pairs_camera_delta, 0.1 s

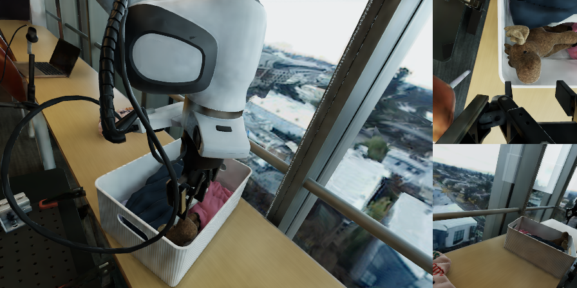R -50 118 416, -22 84 49, 48 -35 81, 53. Camera 552, 22 -85 -49

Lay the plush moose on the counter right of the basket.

position x=-5 y=+33 z=+25 rotation rx=+0.0 ry=+0.3 rz=-0.1
